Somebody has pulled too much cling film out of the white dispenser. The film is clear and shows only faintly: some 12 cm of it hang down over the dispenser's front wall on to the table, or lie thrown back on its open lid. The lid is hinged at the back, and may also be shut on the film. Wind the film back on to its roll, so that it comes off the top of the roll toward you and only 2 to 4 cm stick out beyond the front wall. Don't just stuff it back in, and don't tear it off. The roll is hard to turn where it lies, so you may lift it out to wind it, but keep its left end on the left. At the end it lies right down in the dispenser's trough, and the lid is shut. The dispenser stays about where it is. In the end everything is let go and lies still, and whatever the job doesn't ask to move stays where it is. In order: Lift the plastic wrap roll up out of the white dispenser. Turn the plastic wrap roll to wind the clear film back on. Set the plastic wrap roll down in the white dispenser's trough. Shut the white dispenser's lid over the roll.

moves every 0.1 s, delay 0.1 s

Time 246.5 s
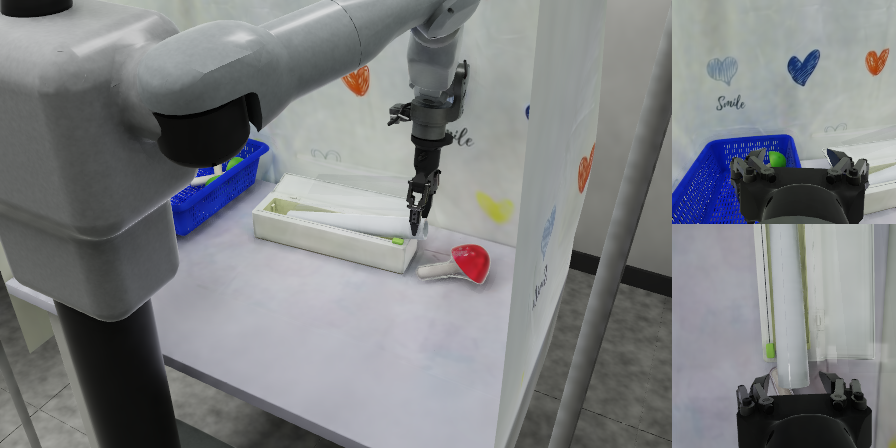C534 R538690522497600492539508592072e531555457 L419657553559525577579500439089e324638424

R498500491520496493500
R496501490520496493500
R496502492520496493500
R496504494521496493500
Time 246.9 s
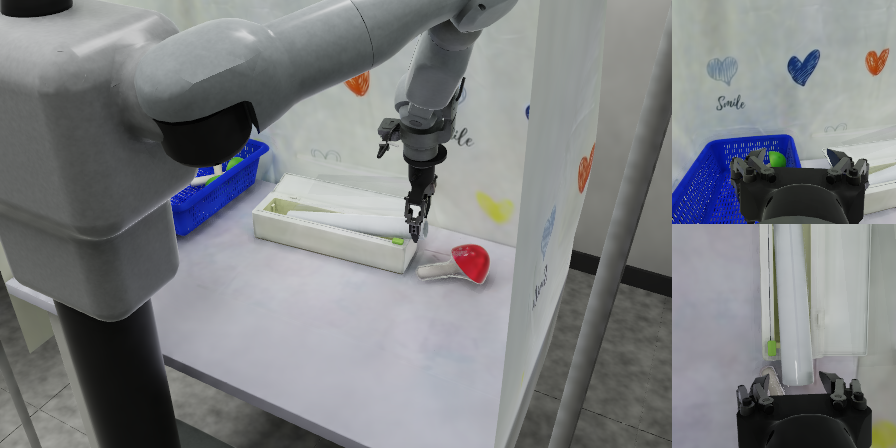C534 R539690522509597523532475592072e539550441 L419657553559525577579500439089e324638424

R497505494521497493500
R497506493520497493500
R497508492519497493500
R498509492519497493500
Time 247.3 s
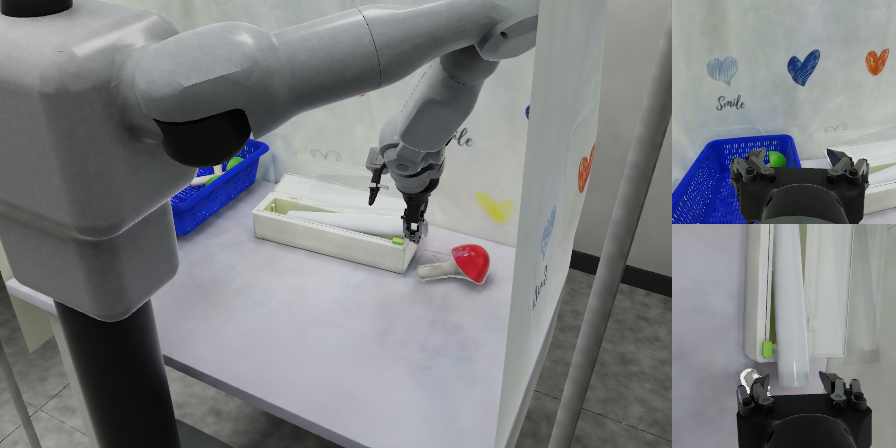C534 R539690523518583553521444580072e545556428 L419657553559525577579500439089e324638424

R498509492520496493500
R498510491520496493500
R499512491519497493500
R500512493519497493500
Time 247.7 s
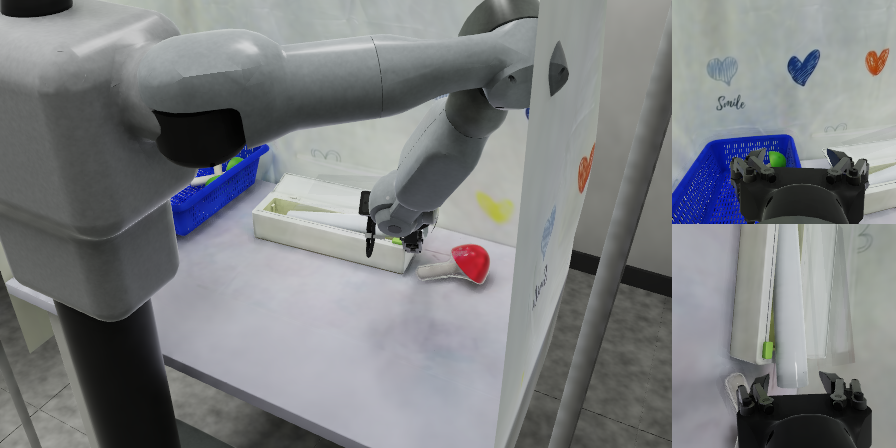C534 R539690524522559578509420559072e547569422 L419657553559525577579500439089e324638424

R501511495519497492500
R501511495519497492489
R499509497519496492489
R498504499515497494491
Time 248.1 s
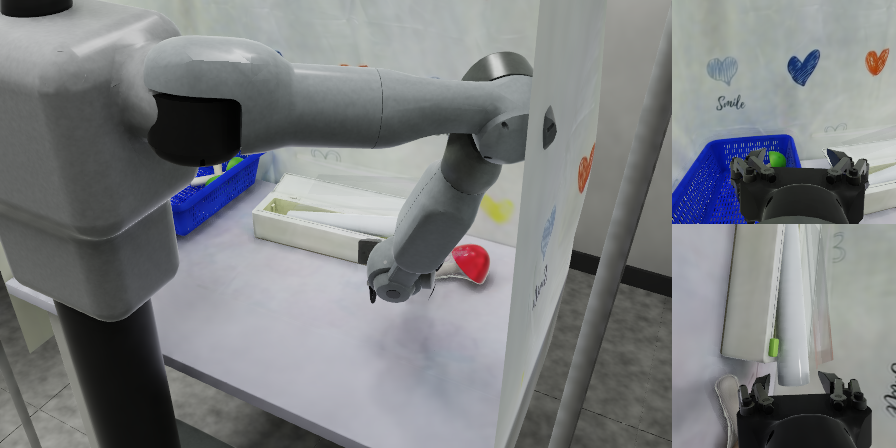C534 R540689524523529593496405531063e547584422 L419657553559525577579500439089e324638424

R497500500511498495500
R497498501506499497500
R498502500
hold
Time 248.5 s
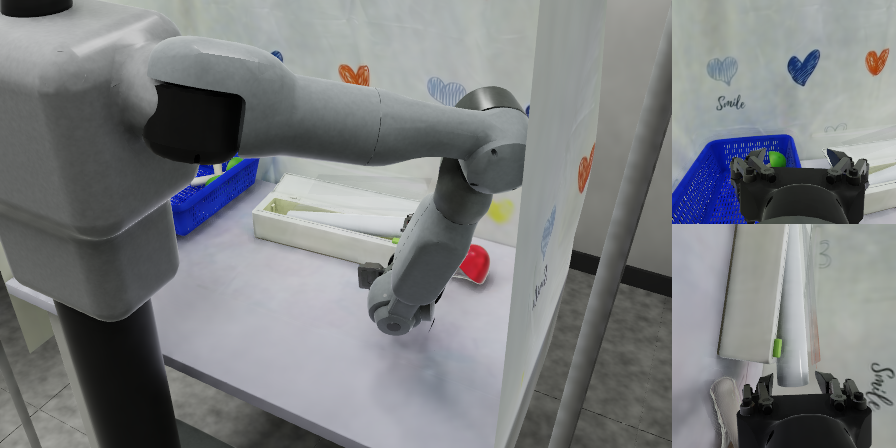C534 R540689524523519595491403522061e545592423 L419657553559525577579500439089e324638424

hold
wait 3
R500500500500500500460
R500500500500500500460
R500496501496500502460
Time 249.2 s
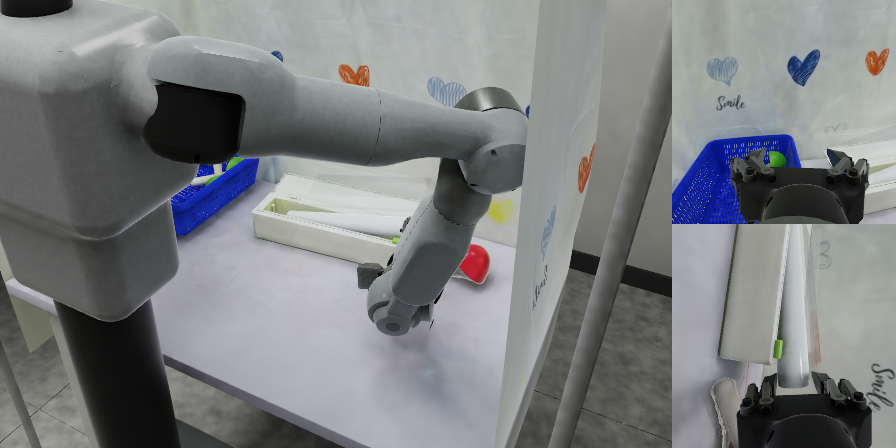C534 R539689524523519595491403522043e545590423 L419657553559525577579500439089e324638424

R499491502492501503460
R499488504486502505460
R500488505483504507460
R501488506482504507490
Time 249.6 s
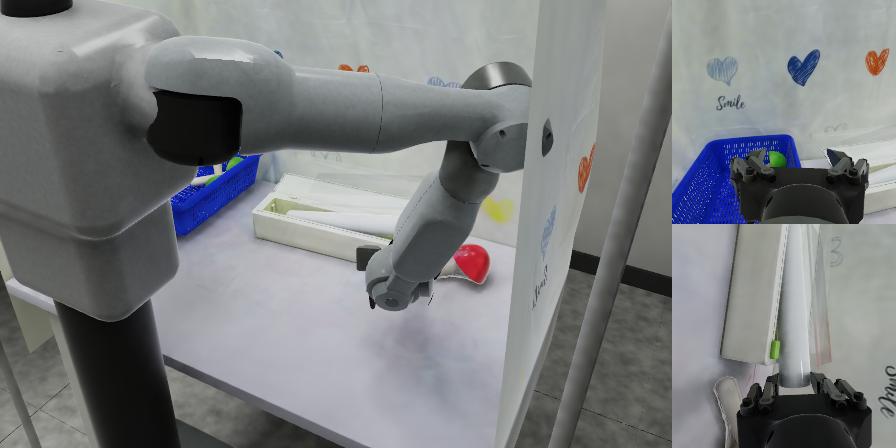C534 R539689524524540588499409542043e547580422 L419657553559525577579500439089e324638424

R501488506482504507490
R502489507483503507490
R502490507483503507490e496460512
R501491508483503507490e493462518
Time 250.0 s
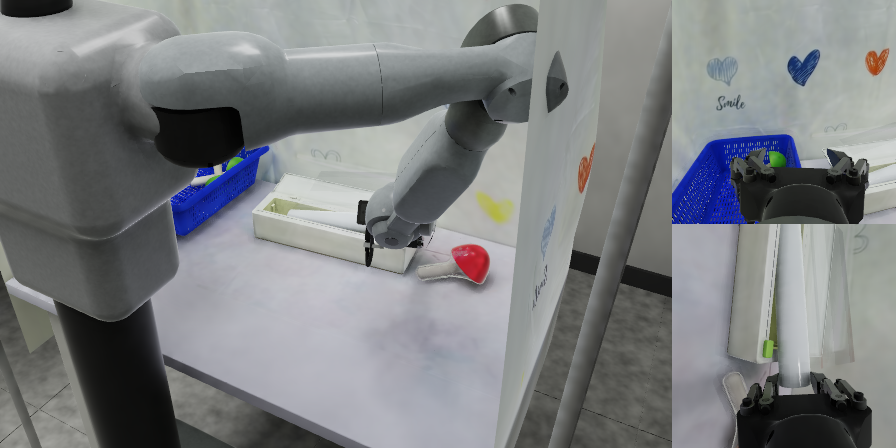C534 R540690523523566571512425565043e547565423 L419657553559525577579500439089e324638424

R499490510483503507490
R501492510483503507490
R502492510483503507490
R502492510483503506490
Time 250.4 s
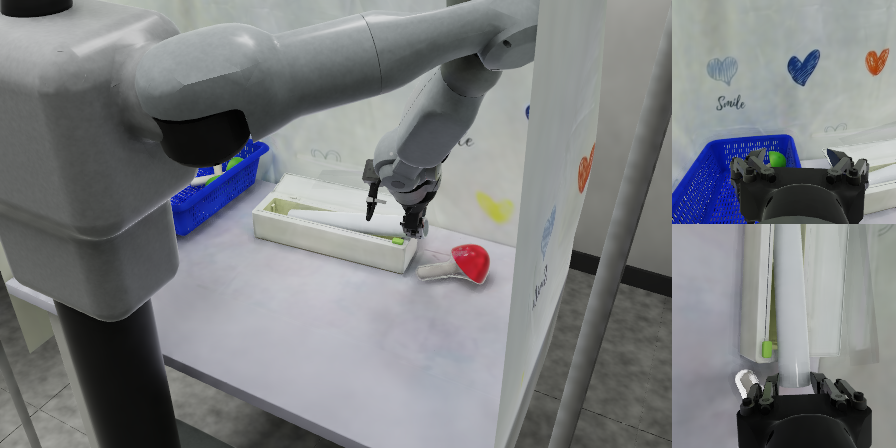C534 R539690523517586549524448582043e543554431 L419657553559525577579500439089e324638424

R502493510482503506490
R502495510482503507490
R502496509482503507490
R502498508482503507490
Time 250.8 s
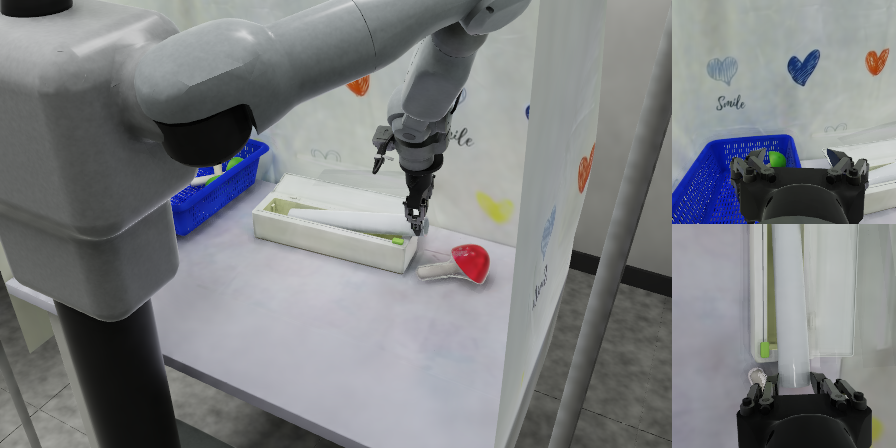C534 R539689524509597522533476591043e538549444 L419657553559525577579500439089e324638424

R502500507482503507490
R501501505482503507490
R500503503482503507490
R498503499485502505490
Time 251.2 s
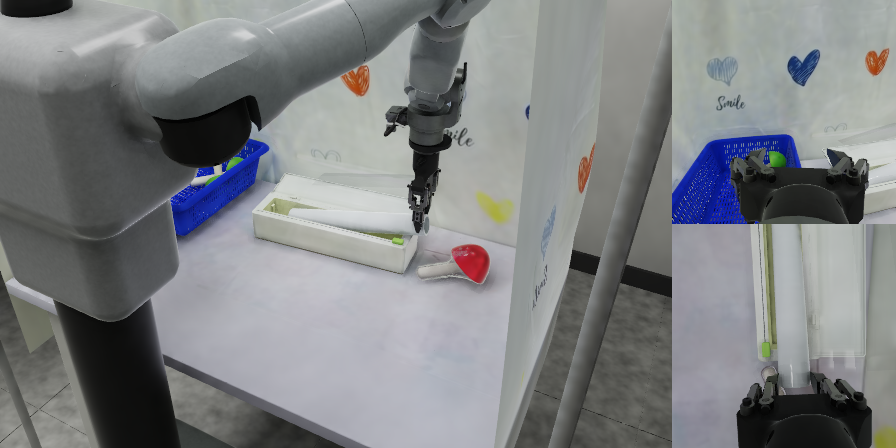C534 R539689524498600495539506592043e531553457 L419657553559525577579500439089e324638424

R497502495489502504490
R497501495494501502490
hold
R500500500500500500530
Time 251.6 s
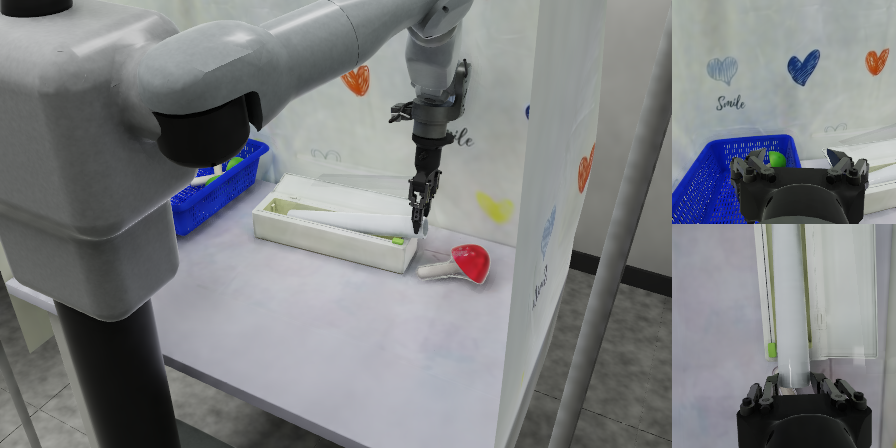C534 R539690523495599485540516590043e527557463 L419657553559525577579500439089e324638424

R500500500500500500530
R500500499500500500527
R500500499500500500510
hold
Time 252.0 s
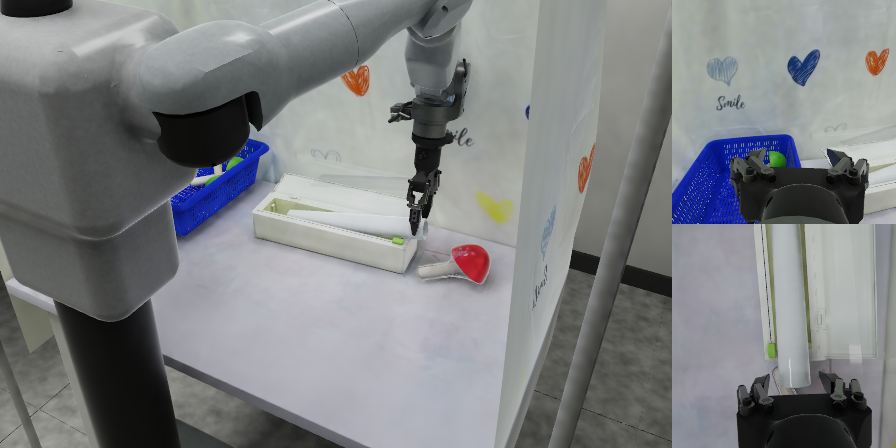C534 R538690522494599485540516590072e527557463 L419657553559525577579500439089e324638424

hold
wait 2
R498499496505499498500
R496499491509498497500
R495499488514497495500
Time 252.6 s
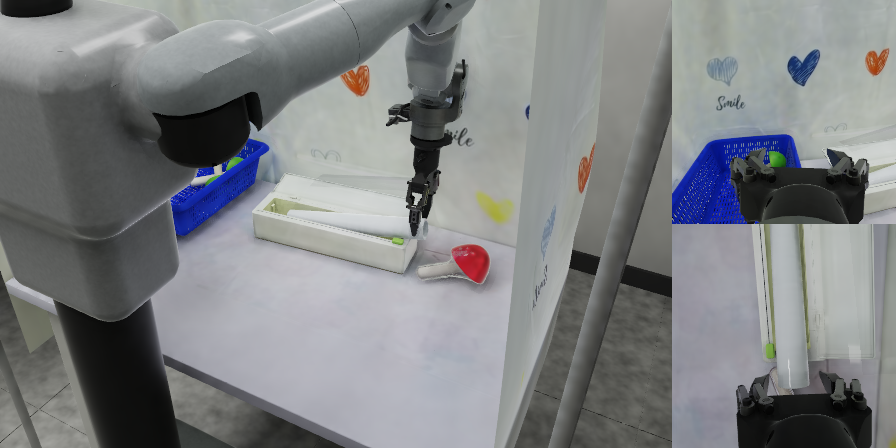C534 R538690522498600492539508592072e530554458 L419657553559525577579500439089e324638424

R497501491519496493500
R496502492521495493500
R497502493521496493500
R497503494521496493500
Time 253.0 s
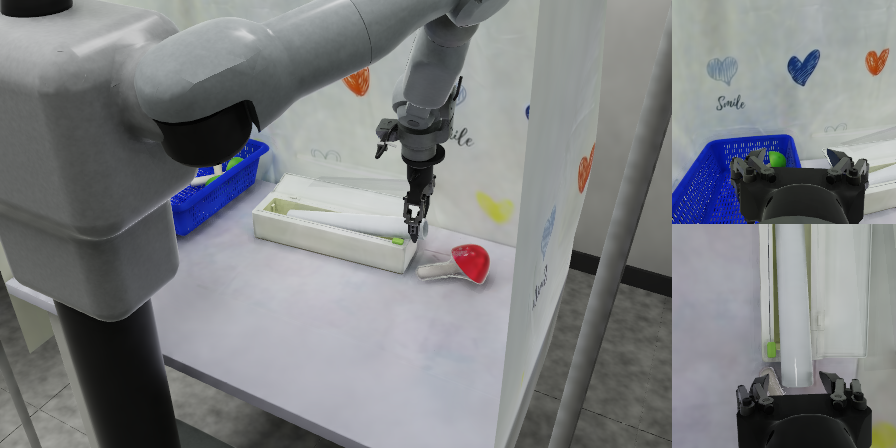C534 R539690522510597523532475591072e538549443 L419657553559525577579500439089e324638424

R496504494520496493500
R497506493520496493500
R497507493520496494500e515525469
R497509491520497494500
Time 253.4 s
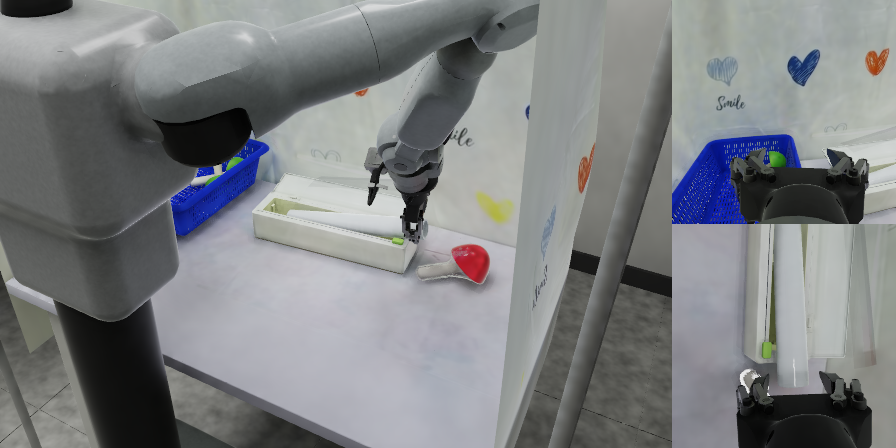C534 R539690523518583553520444580072e544555430 L419657553559525577579500439089e324638424

R499509492520497493500
R498511492519497493500
R499512493519497493500
R499511494519496493500
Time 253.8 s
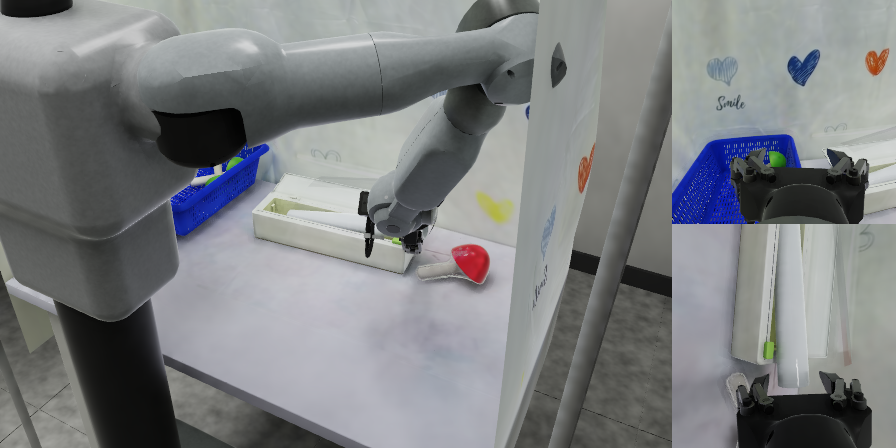C534 R539690524523559578509419559072e547568424 L419657553559525577579500439089e324638424

R500512494519496492500
R500510496520497492488
R499509497519497492488
R497504499515497494491
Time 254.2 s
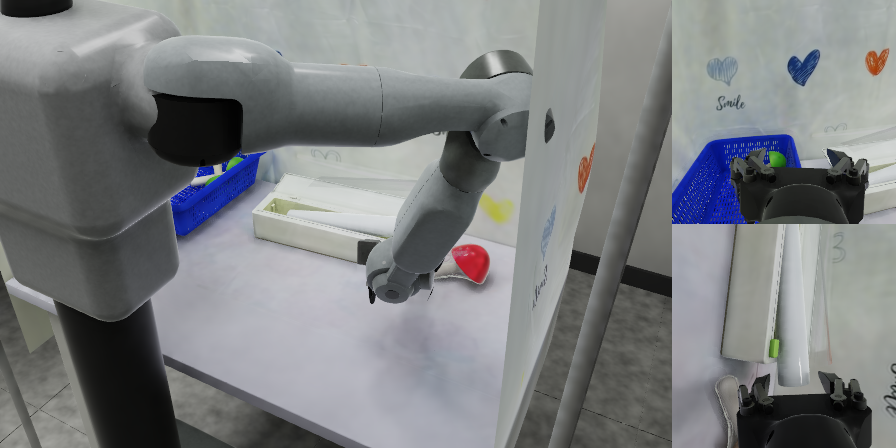C534 R540690524524529592496405531063e546583424 L419657553559525577579500439089e324638424

R497499501511497496500
R497498502506498498500
R498502500
R498502500
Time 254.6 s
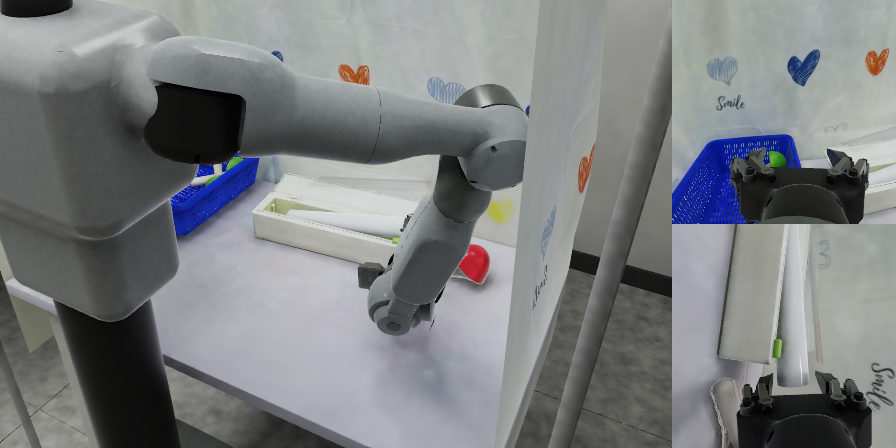C534 R539689524523519595492403522061e545591425 L419657553559525577579500439089e324638424

hold
hold
R498500501
hold
hold
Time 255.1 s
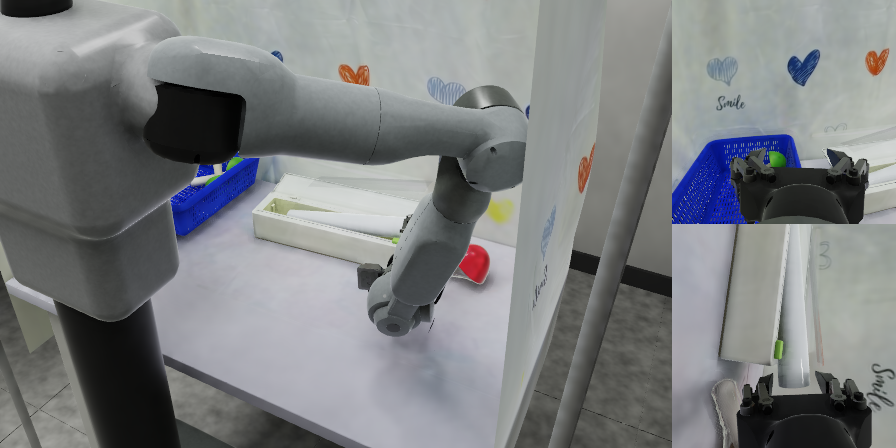C534 R539689524523519596491403522061e545592425 L419657553559525577579500439089e324638424

hold
R500500500500500500460
R500500500500500500460
R500500500500500500460
R500500500500500500460
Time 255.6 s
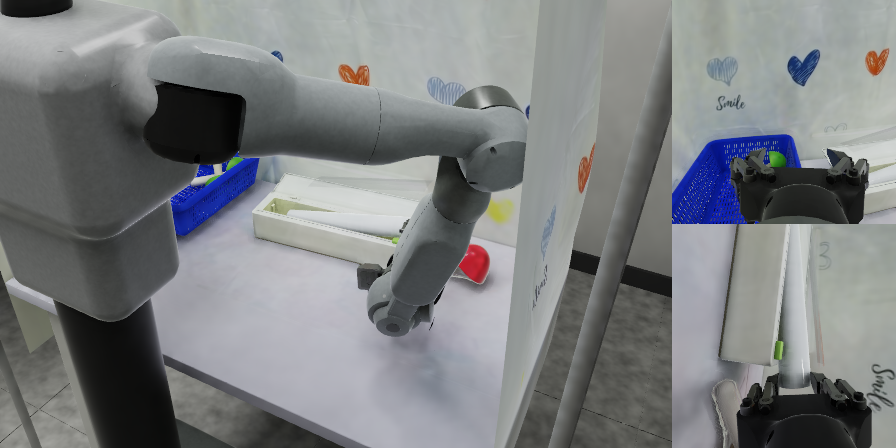C534 R539689524523519596491403522043e545592425 L419657553559525577579500439089e324638424

R500500500500500500460
R500500500500500500460
R500495502495501501490
R500491503491502503490
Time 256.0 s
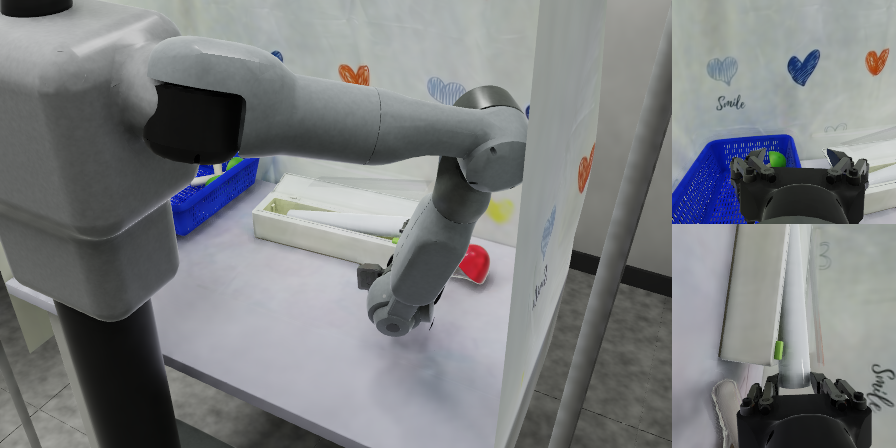C534 R539690524523522595492403525043e545589424 L419657553559525577579500439089e324638424

R500488504487503505490
R502488505483503507490
R503487506482504507490
R503487506483504506490
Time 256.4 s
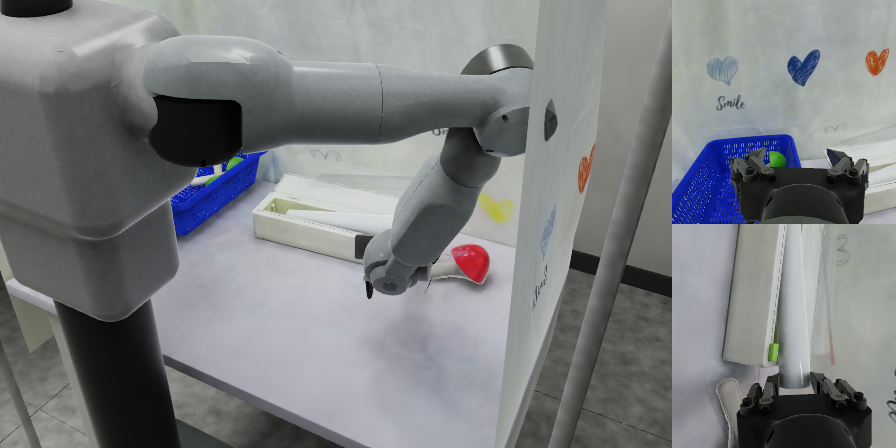C534 R539689524524547585502412548043e547575423 L419657553559525577579500439089e324638424

R502489506483504507490
R502490507483503507490
R502491508483503507490e493461517
R502491509482503507490e490464522
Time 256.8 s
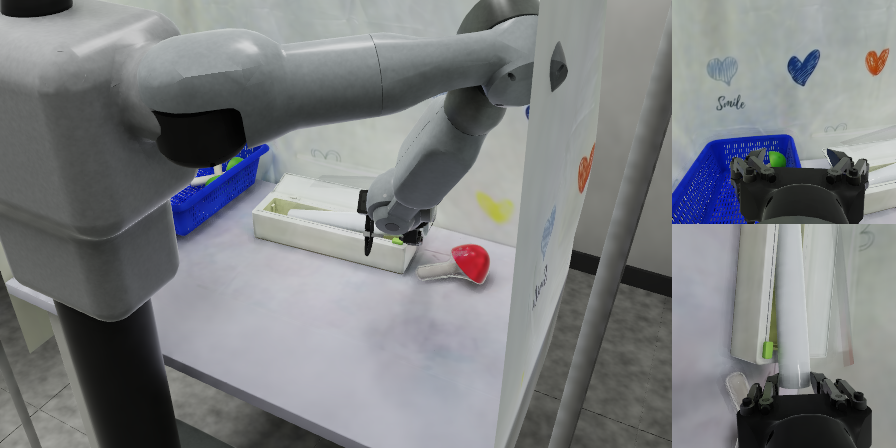C534 R539690524521571567516430570043e546561425 L419657553559525577579500439089e324638424

R503491510482503506490
R504492510483503506490
R503494510483503506490
R503494509482503506490
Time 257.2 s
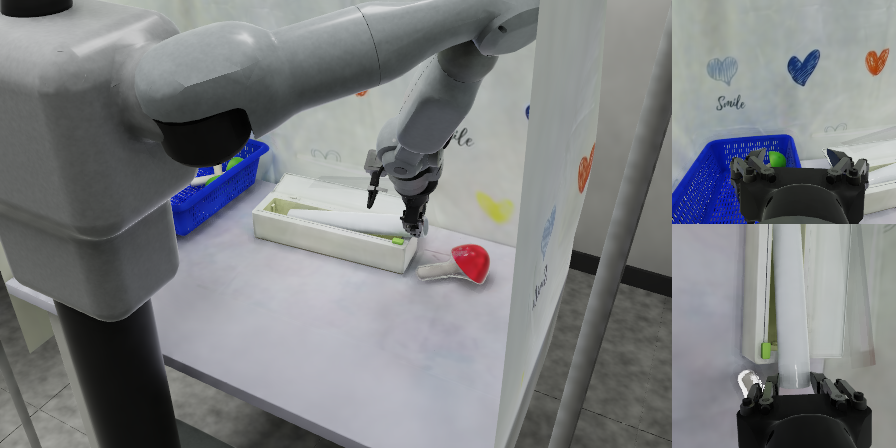C534 R539690524515589543526455585043e542551435 L419657553559525577579500439089e324638424

R503495509482503506490
R504496508482504506490
R504498507482504507490
R504500506482504507490
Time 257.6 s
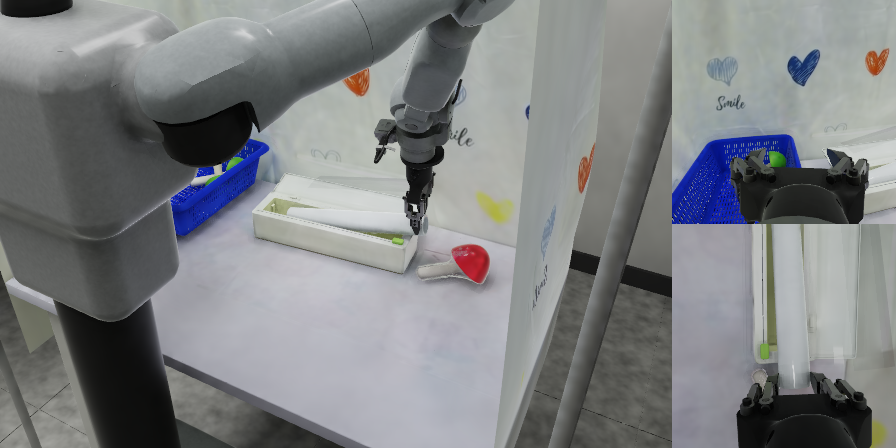C534 R539689524506599516534483593043e535549448 L419657553559525577579500439089e324638424

R504502504482504507490
R503503503481503506490
R501502499485503505490
R498502496490502503490
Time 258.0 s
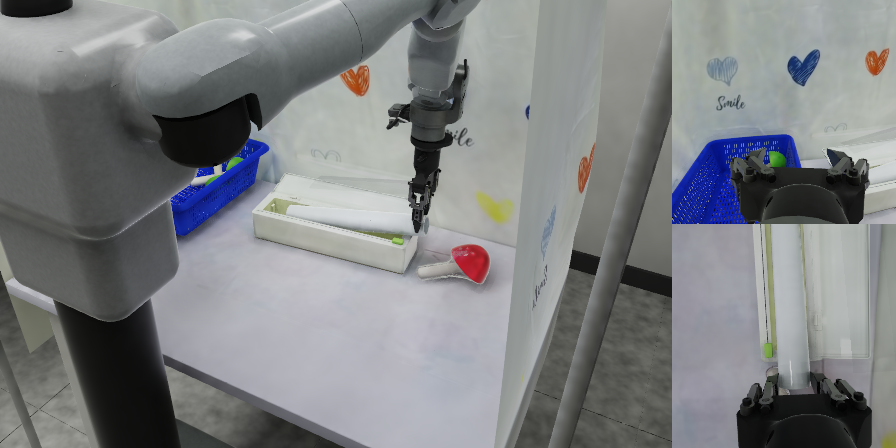C534 R539689524496599490539511592043e529554460 L419657553559525577579500439089e324638424

R499501496495501502490
hold
R501500499499501500530
R500500499500501500530
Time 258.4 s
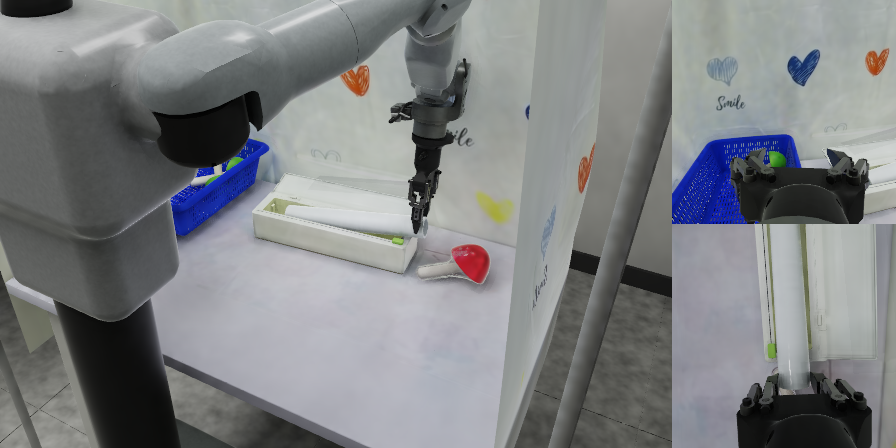C534 R538690523494599486539516591044e527557464 L419657553559525577579500439089e324638424

R500500500500500500527
R500499499500500500510
hold
hold
